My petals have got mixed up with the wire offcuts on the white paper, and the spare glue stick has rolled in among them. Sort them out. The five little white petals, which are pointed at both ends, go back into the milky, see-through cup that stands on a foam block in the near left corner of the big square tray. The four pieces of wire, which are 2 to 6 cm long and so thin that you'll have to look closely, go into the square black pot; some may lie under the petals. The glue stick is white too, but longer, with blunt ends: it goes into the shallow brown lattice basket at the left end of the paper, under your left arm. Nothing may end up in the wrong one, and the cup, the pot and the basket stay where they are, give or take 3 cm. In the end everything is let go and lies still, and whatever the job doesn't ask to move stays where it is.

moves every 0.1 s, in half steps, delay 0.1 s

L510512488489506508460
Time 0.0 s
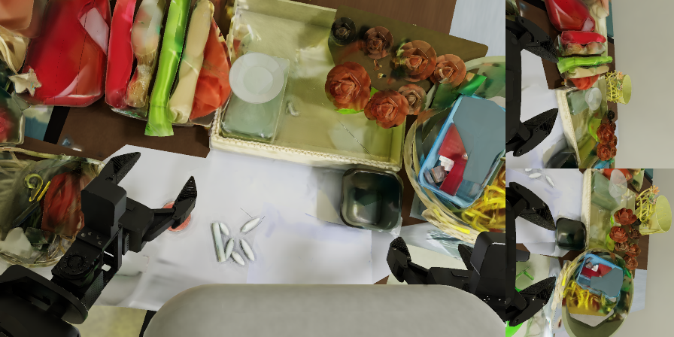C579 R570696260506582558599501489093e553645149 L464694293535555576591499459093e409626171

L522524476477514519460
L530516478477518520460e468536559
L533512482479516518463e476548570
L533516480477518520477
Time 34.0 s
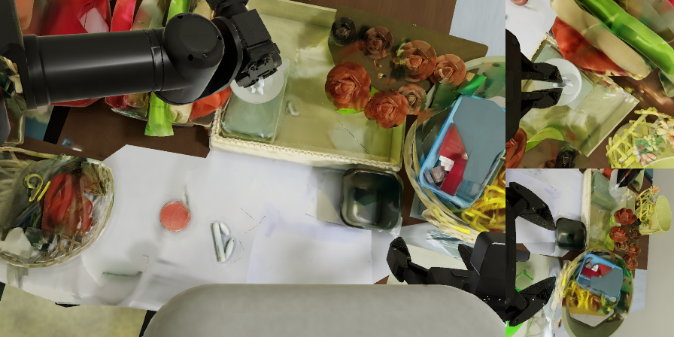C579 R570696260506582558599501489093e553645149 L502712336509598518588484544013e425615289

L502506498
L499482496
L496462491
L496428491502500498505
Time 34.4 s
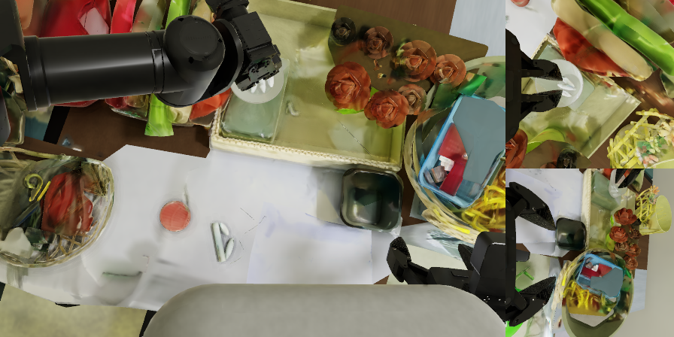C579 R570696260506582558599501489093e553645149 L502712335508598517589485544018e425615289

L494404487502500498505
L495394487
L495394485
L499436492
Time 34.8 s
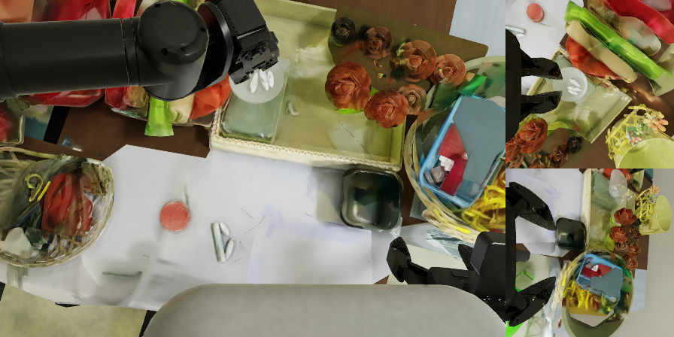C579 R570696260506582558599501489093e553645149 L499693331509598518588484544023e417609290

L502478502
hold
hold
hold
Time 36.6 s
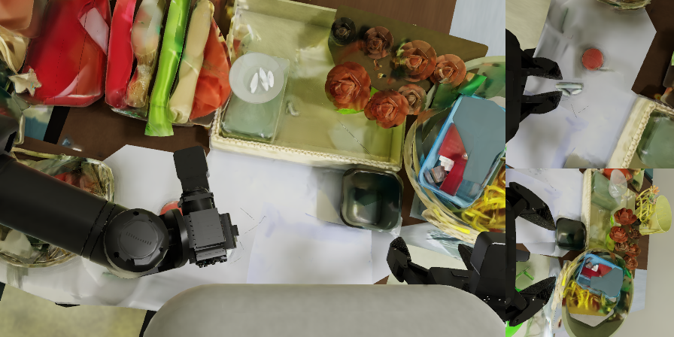C579 R570696260506582558599501489093e553645149 L481723260500600500598500522023e405625273

hold
L502522500
L502546500
L500558498
L497560496500502500500
L497546496
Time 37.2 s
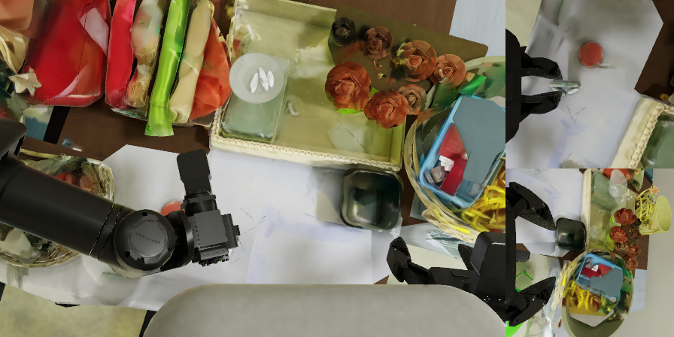C579 R570696260506582558599501489093e553645149 L482732260501600500598499522023e407628273

L497532494
L501520496
L499514496
L499508496498502500478
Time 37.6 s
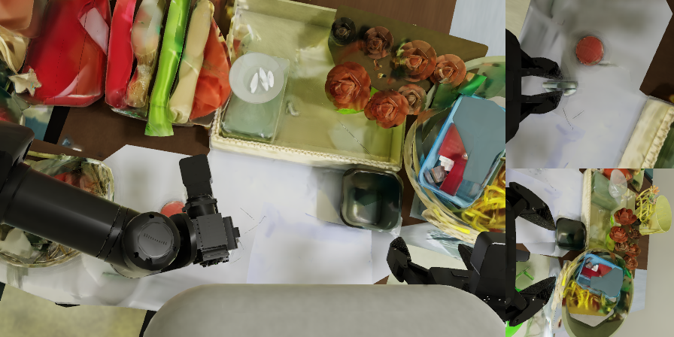C579 R570696260506582558599501489093e553645149 L482738260501600501598499522023e409630272

L499504496498502500478
L502502500500500500486
L502502502500500500489
L500502500500500500489
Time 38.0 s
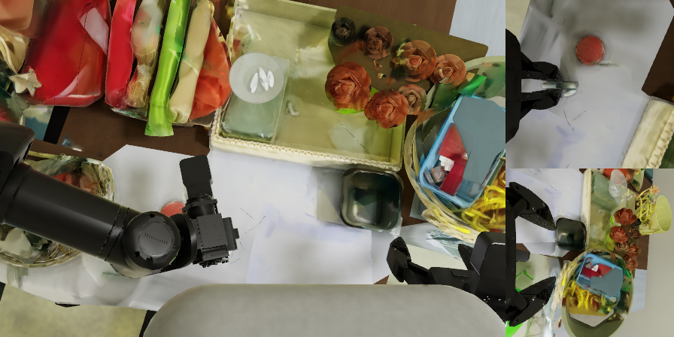C579 R570696260506582558599501489093e553645149 L481738260500600500598500521012e409630272

L500502500500500500489
L500486500
L500470500
L500444502
L500430502
L505454503
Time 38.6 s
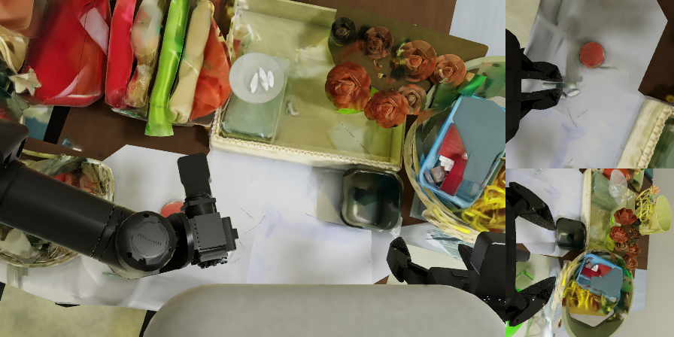C579 R570696260506582558599501489093e553645149 L481731259500600500598500521012e407628273

L505484503
L498496502
L498496502
hold
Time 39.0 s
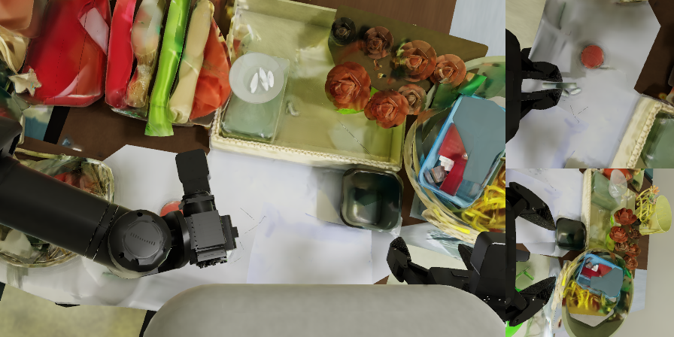C579 R570696260506582558599501489093e553645149 L481727260500600500598500521012e406626273

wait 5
L472490505
L445482510
L434480514
L433480512
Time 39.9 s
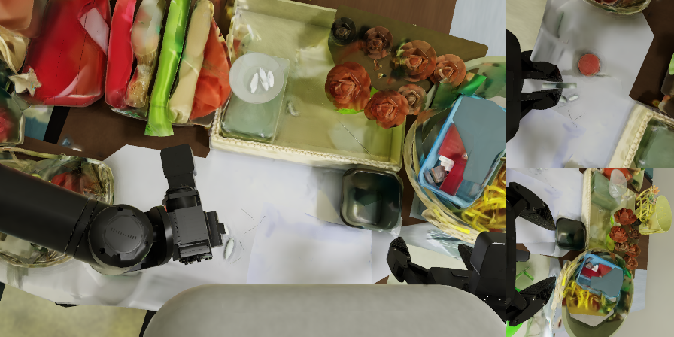C579 R570696260506582558599501489093e553645149 L475724261501600500598499521012e399621271

L431478513
L431480511
L431480511
L431480511
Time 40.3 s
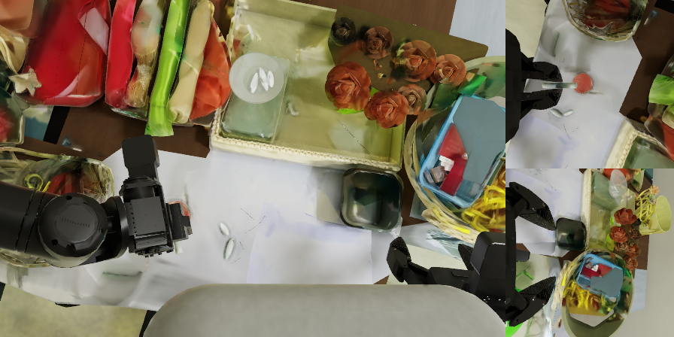C579 R570696260506582558599501489093e553645149 L461720264501600500598499521012e388611266

L431482513
L431486513
L427490514
L429492513
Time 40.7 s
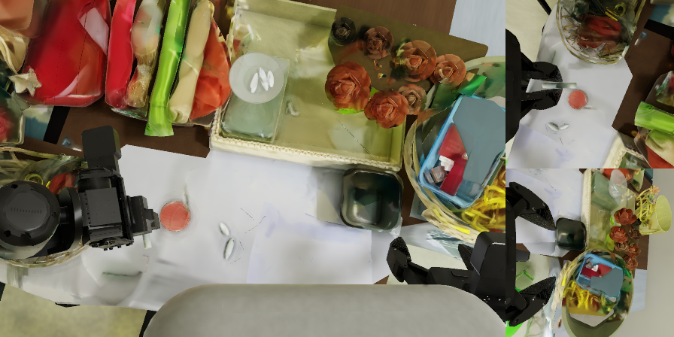C579 R570696260506582558599501489093e553645149 L448717266501600500598499520012e378601258

L426496516
L426498518
L426500518500496502490
L426498518
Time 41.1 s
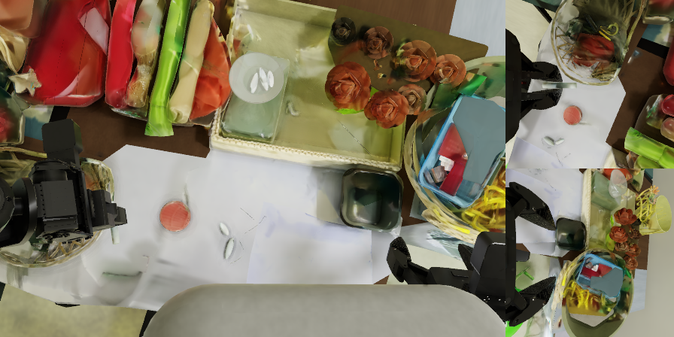C579 R570696260506582558599501489093e553645149 L435716268501600499598499520012e373593250

L424498518
L424498518
L424498520
L424498518
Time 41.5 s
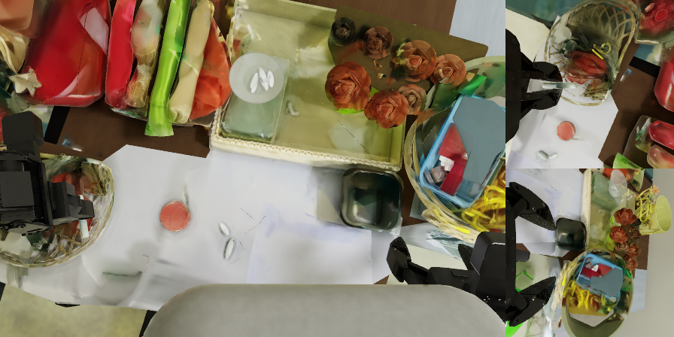C579 R570696260506582558599501489093e553645149 L421715270501600499598499521012e370587242

L426498518
L426500518
L424504518
L426504518
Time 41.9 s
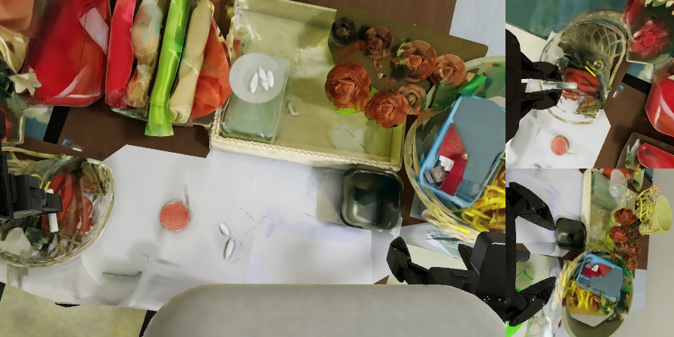C579 R570696260506582558599501489093e553645149 L405715274501600499598499521012e369583238

L441530513
L457554508
L469560498
L481552495
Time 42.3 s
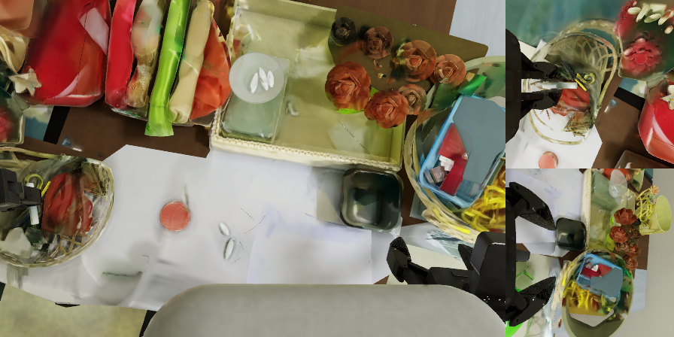C579 R570696260506582558599501489093e553645149 L395721277501600501598499522012e370585240

L493548495
L499536492500500500514
L499524492500500500513
L497512494498498500511
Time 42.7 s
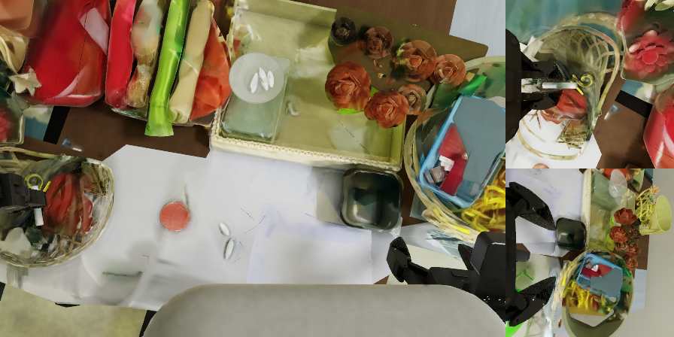C579 R570696260506582558599501489093e553645149 L394729277501600501598499522016e371589244

L499506496498500500505
L497482496
L497462496
L499436504
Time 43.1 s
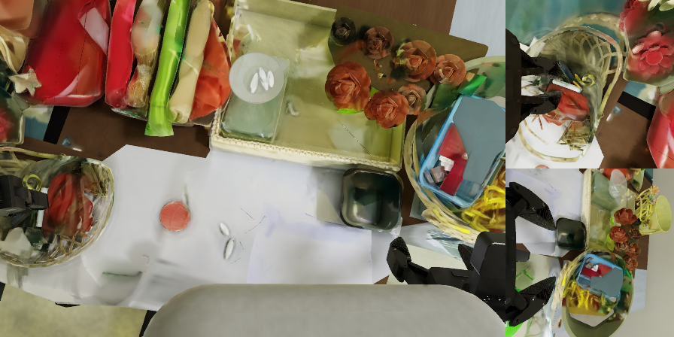C579 R570696260506582558599501489093e553645149 L393728276500600499598500522024e371588243

L501422504
L501414508
L501414506
L501414508
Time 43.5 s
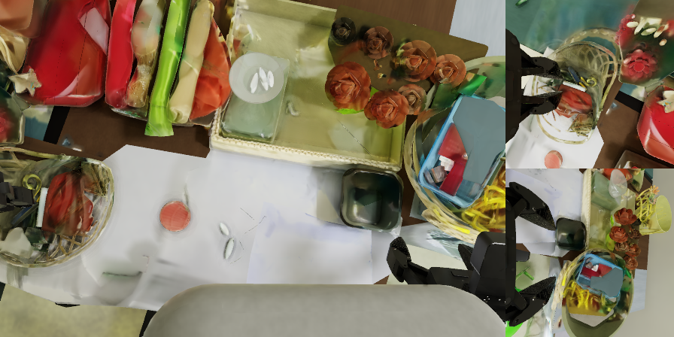C579 R570696260506582558599501489093e553645149 L393712275500600499598500522024e369580234

L501414506
L501448506
L499484506
hold
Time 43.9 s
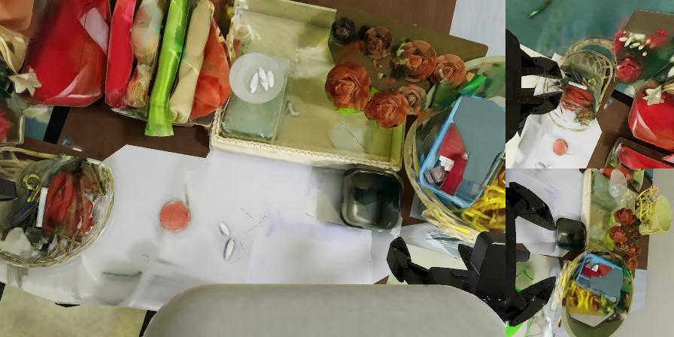C579 R570696260506582558599501489093e553645149 L393699276500600500597500522024e368574226

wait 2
L530502496500496500495
L560504493500492500495
L577506488500494498500
L577506488500496498500
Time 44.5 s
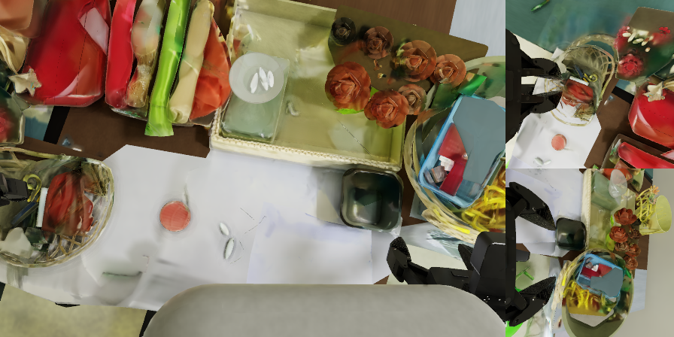C579 R570696260506582558599501489093e553645149 L400699276499600501596500526021e368575227

L577506488498494498500
L577506488498494498500
L577504490500494498500
L579504487500494498500
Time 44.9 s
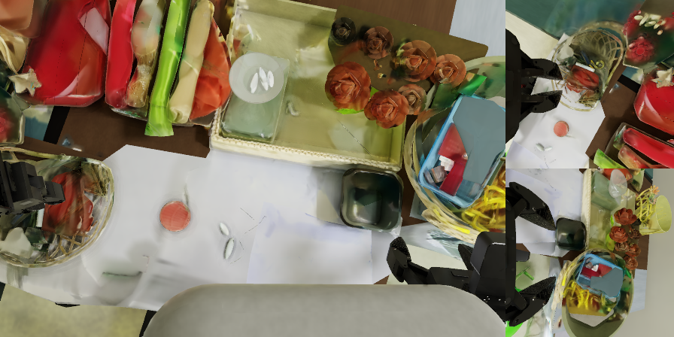C579 R570696260506582558599501489093e553645149 L414700274499600501595500532020e369579232

L577506486500494498500
L577506486498494498500
L576508484498494498500
L577508486500496498500
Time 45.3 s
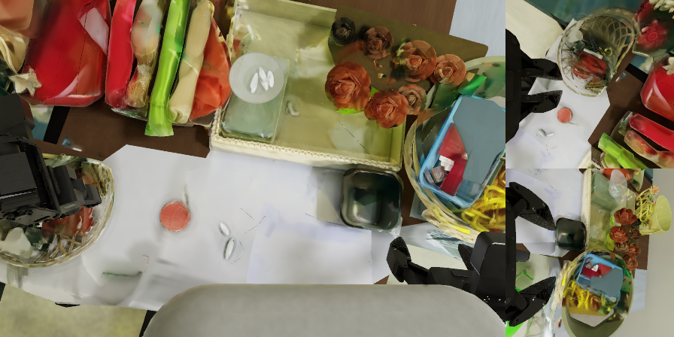C579 R570696260506582558599501489093e553645149 L429701273499600501593500537020e370584239

L576516482498496498500
L574522482498496498500
L572524483498496498500
L570530483498494498500
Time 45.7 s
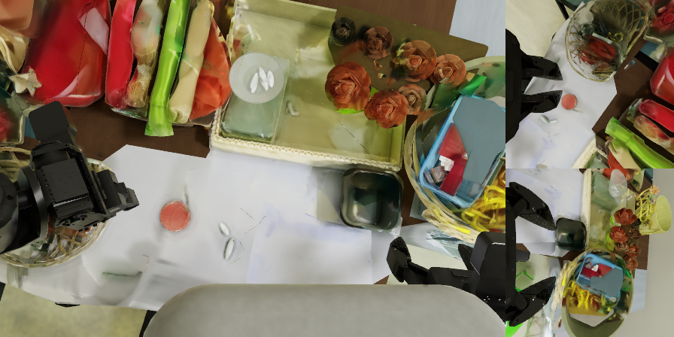C579 R570696260506582558599501489093e553645149 L444704272500600501591500542020e374593251

L568534483498494498500
L564536482498494500500
L563536486498494500500
L566538484498496500500
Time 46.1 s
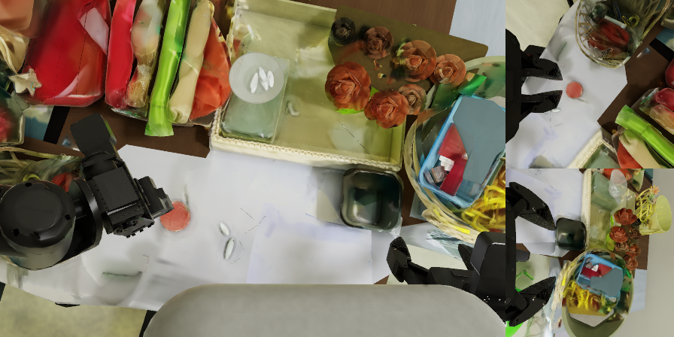C579 R570696260506582558599501489093e553645149 L457710270500600501588499547020e383605263

L563538486498494500500
L565536486498494500500
L563536488498494500500
L561534489500494498500
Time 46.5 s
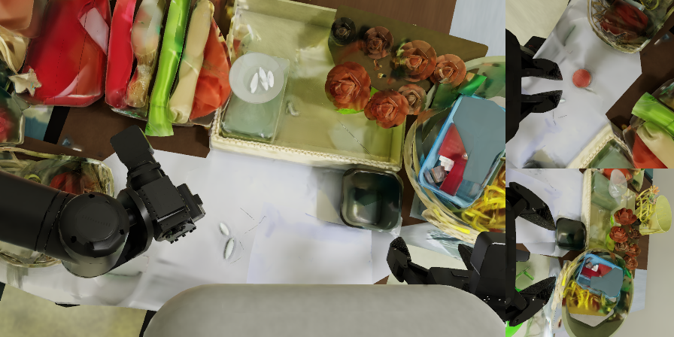C579 R570696260506582558599501489093e553645149 L470717268500600500586500551020e395617271

L537524493
L527522493
L524526498
L526524495498498500500
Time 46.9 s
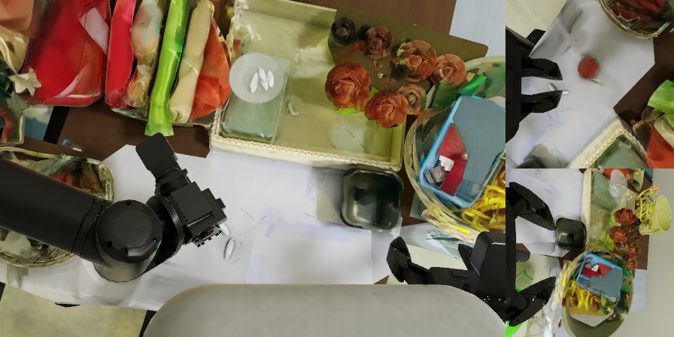C579 R570696260506582558599501489093e553645149 L478722267501600500585499553020e403624273

L520520496
L518516497
L511514496
L512512498
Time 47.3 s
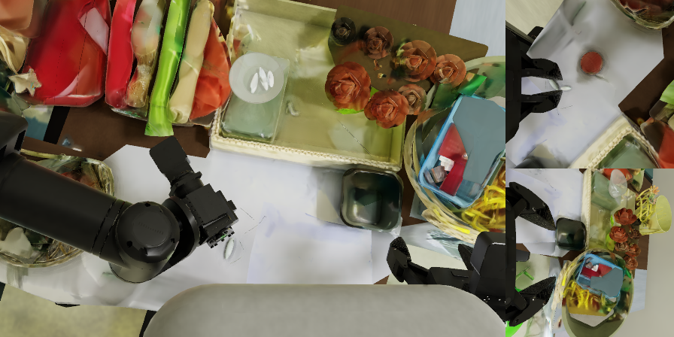C579 R570696260506582558599501489093e553645149 L482726267500600500584500554020e408627274

L512512498
L512512498
L509512496
L506508497
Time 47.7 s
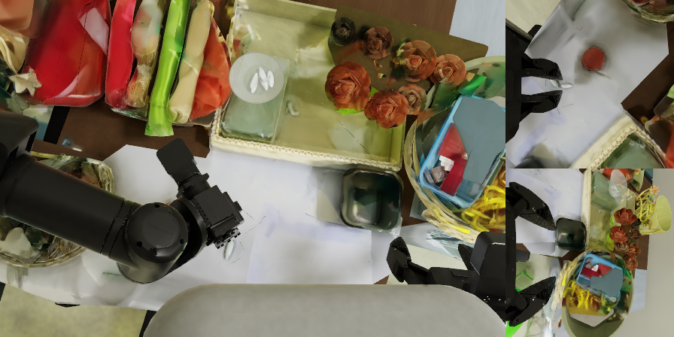C579 R570696260506582558599501489093e553645149 L484728266500600500584500554020e410629274

L502504498
hold
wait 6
L500528500500496500500
L502554500502494502500
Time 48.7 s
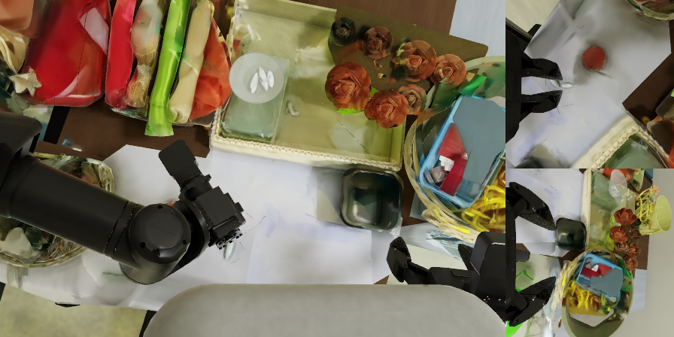C579 R570696260506582558599501489093e553645149 L484728266500600500584500554020e411629274

L497548496
L499530496
L498518498
L500512500
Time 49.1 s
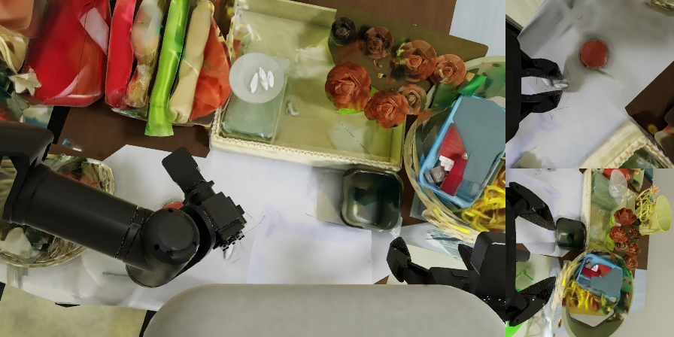C579 R570696260506582558599501489093e553645149 L484737266500600501583500556020e413633272

L500506500498500498481
L500502500498500498481
L498500502500500500488
hold
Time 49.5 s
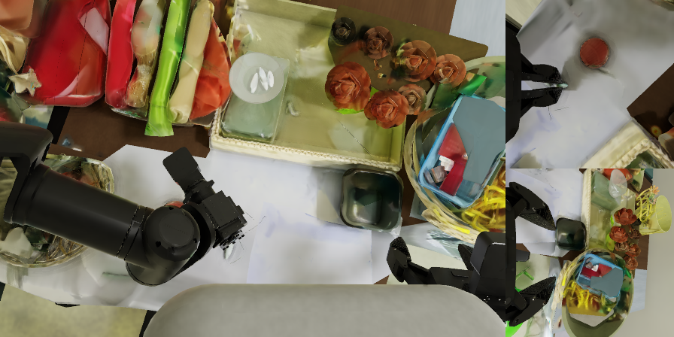C579 R570696260506582558599501489093e553645149 L485738266500600500583500556005e413633272

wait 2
L498486498
L498470498
L502446502
L503430504
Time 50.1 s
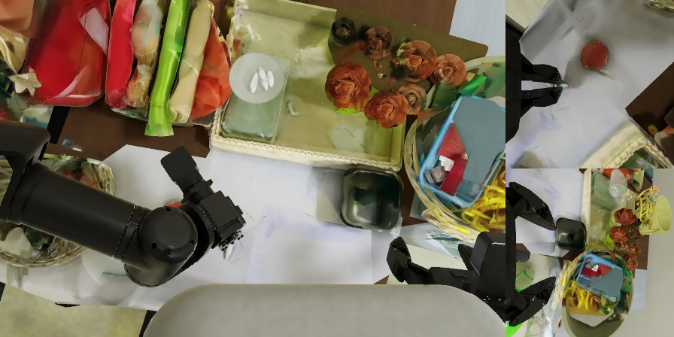C579 R570696260506582558599501489093e553645149 L484734266500600500583500556005e412632272

L505454503
L504484501
hold
hold
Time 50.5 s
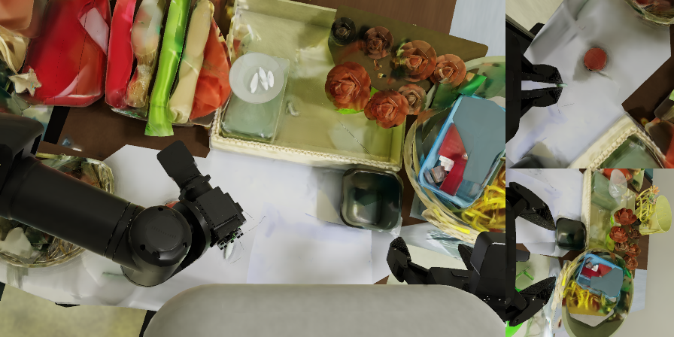C579 R570696260506582558599501489093e553645149 L484727266500600500583500556005e411629274

hold
L508474533504506499497
L514452566508514499497
L521440590509516496497
L518440588509514496497
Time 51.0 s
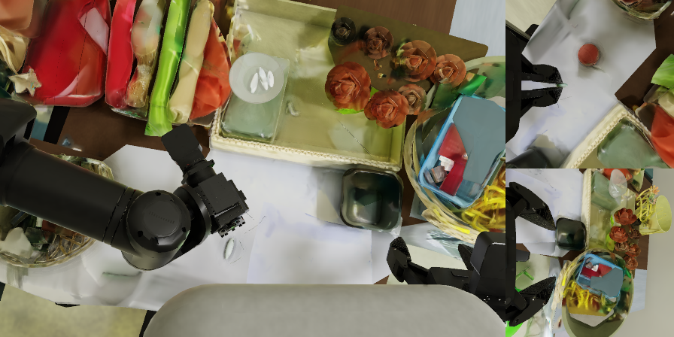C579 R570696260506582558599501489093e553645149 L486721273501600502587498550005e410625277

L518440588510514498497
L518440586510514498497
L519442592509514496497
L517446592509514496497
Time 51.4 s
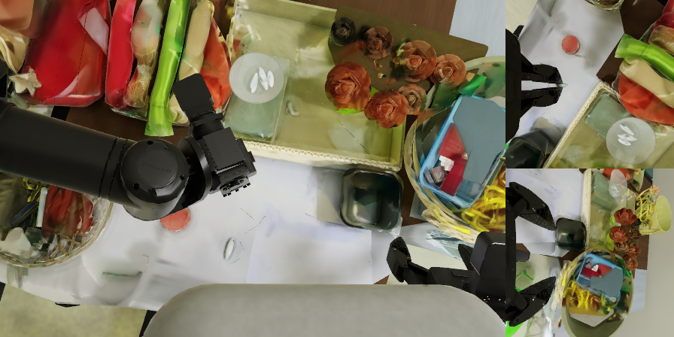C579 R570696260506582558599501489093e553645149 L490710289503600507592494539005e409616282

L516460588510512498497
L515474583508510499497
L515482568506508499497
L517486568506508499497e516474519
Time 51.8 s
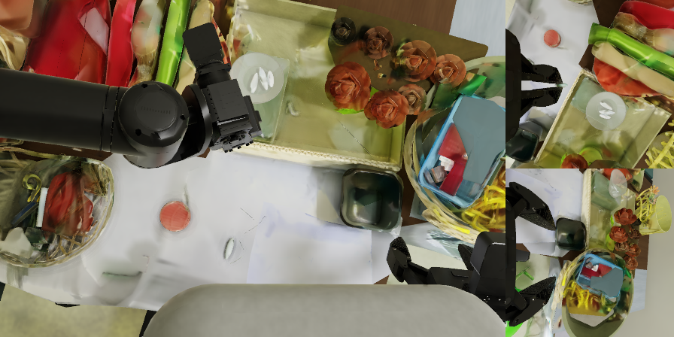C579 R570696260506582558599501489093e553645149 L493703306505599512595492530005e410610286

L519490572506510497497e520476519
L513492571508510499497
L512496567506510499497
L517496570506512499497
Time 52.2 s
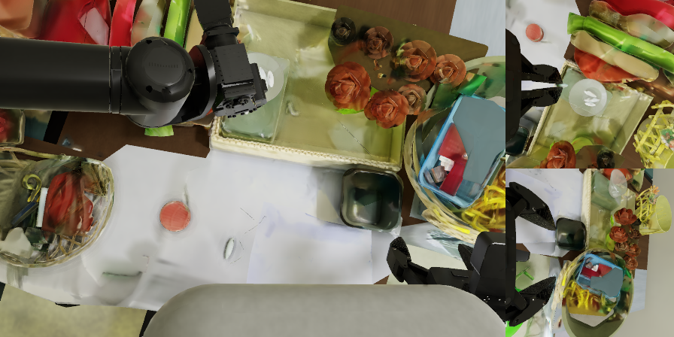C579 R570696260506582558599501489093e553645149 L496701319507599515597490523005e413606289

L515496568506508499497
L513518561
L514542552
L509542535
